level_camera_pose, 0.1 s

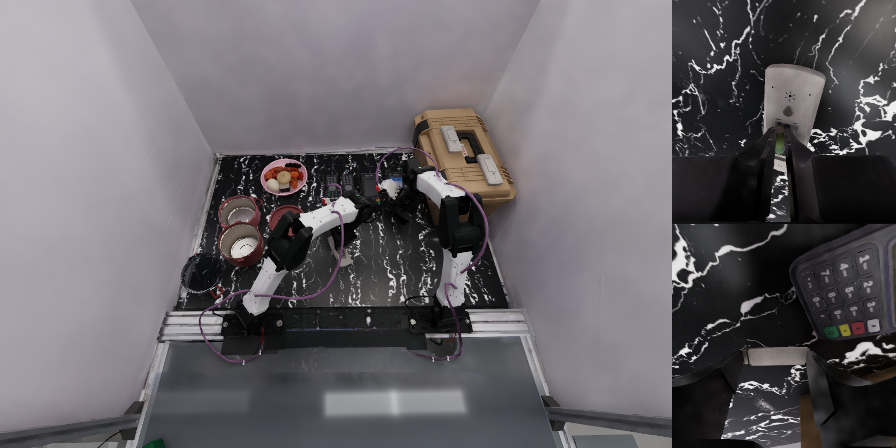R 267 921 576, -17 98 10, 47 0 88, 61. L 4 917 444, -34 93 13, 85 25 46, 9. Camera 952, 0 86 50, 100 0 0
R567730394483598510547500588061 L501729361466593513585525546009

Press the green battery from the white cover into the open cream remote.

R567730394482598510547499588056 L501729361466593513585525545022
